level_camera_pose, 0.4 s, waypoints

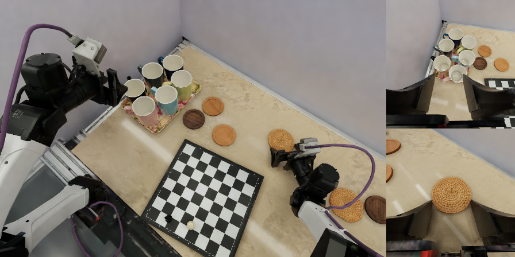R 338 742 261, -12 26 96, 99 -5 14, 88. L -229 486 368, 40 42 81, 89 1 -45, 64. Camera 762, -1 91 42, 100 1 0
R585686315488526596599495514088 L443621342540542581589501455064

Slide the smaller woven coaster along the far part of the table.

R574689325464532588593500538089
